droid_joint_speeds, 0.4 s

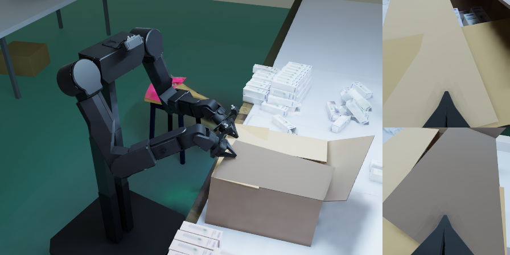R joints -28 0 37 -89 -14 -9 56, 640 49 291, 72 40 -57, 49 -87 1, 0. L joints 9 -18 -20 109 10 28 -61, 569 218 253, 77 6 -63, 7 -100 0, 0. Torso joints 0. Base. Camera 1147 -1089 1266, -43 70 -56, 85 53 0

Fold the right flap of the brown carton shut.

[0.01, -0.03, 0.02, 0.05, 0.01, -0.02, 0.01, 1.00, 0.00, -0.26, 0.19, 0.08, 0.38, -0.26, 0.25, 1.00, 0.000, 0.000, 0.000, -0.003]
